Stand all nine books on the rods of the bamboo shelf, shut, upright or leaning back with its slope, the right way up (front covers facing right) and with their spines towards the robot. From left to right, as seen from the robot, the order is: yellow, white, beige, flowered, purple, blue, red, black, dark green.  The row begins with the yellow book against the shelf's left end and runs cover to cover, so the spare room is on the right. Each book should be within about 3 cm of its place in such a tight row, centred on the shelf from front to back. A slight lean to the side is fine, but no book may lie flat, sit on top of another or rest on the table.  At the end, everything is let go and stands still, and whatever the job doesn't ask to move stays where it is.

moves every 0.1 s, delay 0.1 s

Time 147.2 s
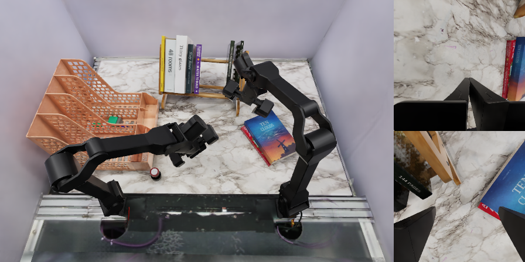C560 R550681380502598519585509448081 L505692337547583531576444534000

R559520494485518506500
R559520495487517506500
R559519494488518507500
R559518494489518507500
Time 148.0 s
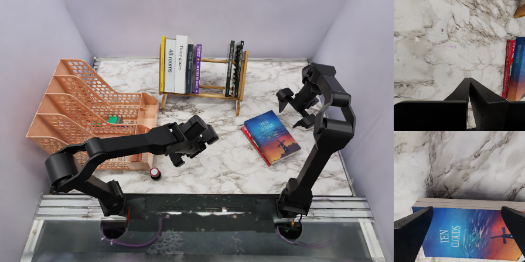C560 R596694376485598491550500413082 L505692337547583531576444534000

R506502499
hold
hold
hold
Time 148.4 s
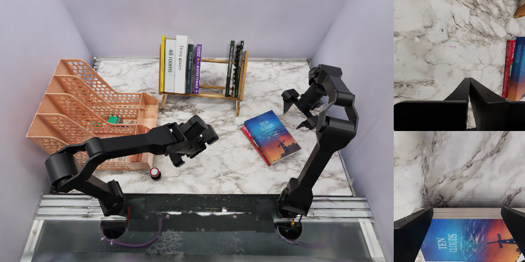C560 R599695376482598490547499412082 L505692337547583531576444534000

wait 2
R498512499 L506501503
R495524498 L511504505
R494528498 L521507510
R494527498 L528510513
R492519496 L537515517
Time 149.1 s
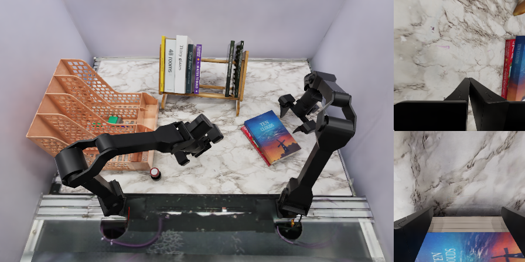C560 R598703375482598489547499412082 L511695340547583531576444533000

R489511495 L542517520
R483504492 L536514517501499499500
R480501490 L527511513
R477501489 L513506507
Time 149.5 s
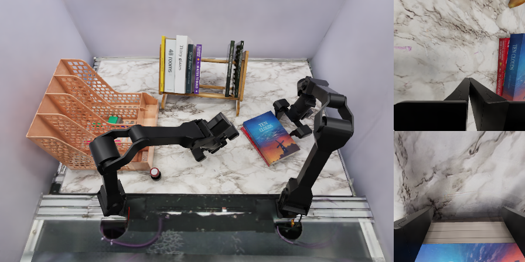C560 R593707372483598489547499412082 L526701346547582531576444533000

R477501489 L504502502
R477501489
R478500489
R478500488
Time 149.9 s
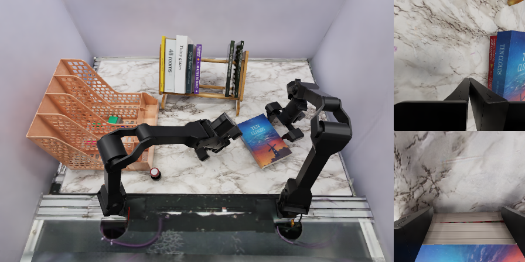C560 R584707368483598490547499412082 L528702347547582532576444533000

R477500488
R478501489
R479501490500500501500
R485501492
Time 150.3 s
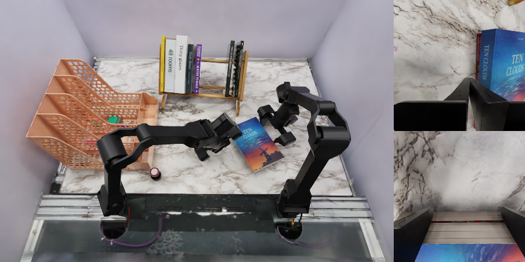C560 R575707364484598490547499412082 L528702347547582532576444534000

R489500494
R494500497
R498500499
hold
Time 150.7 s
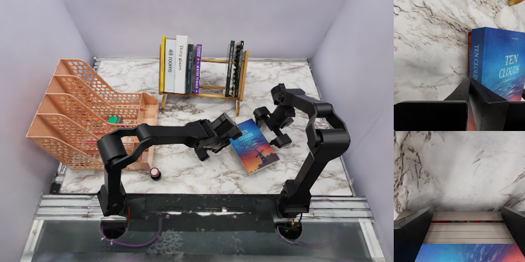C560 R572707363483598490547499412082 L528702347547582532576444534000

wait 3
R499494500 L503506502
R499487499 L506512504
R500490500 L507512505
R501496499 L508506505
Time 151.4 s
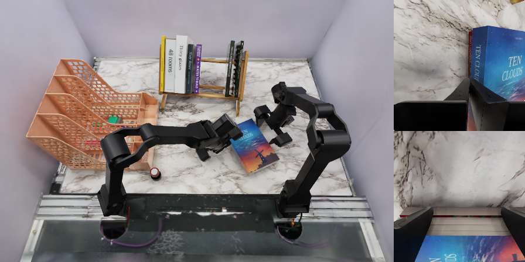C560 R571704363483598490547499412082 L529705348547582532576444534000

L508501504
L508500503
L506501503
L505500503
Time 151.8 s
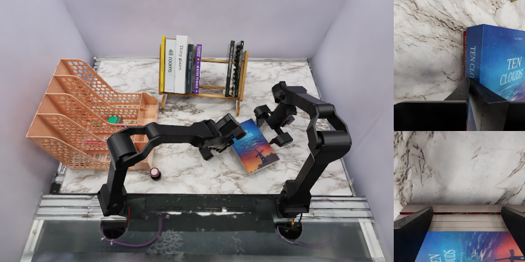C560 R571704362483598490547499412082 L532706349547582532576444533000

L504500502
L505500503
L506498503
L506496503
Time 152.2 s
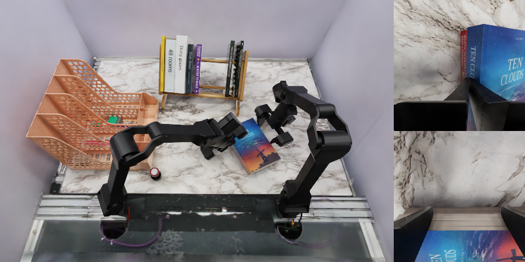C560 R572704363484598491546500411082 L534706350546583531576445534000

L504491501
R498501499 L503486501
R497501499 L503480502
R498501499 L504476502501500497500
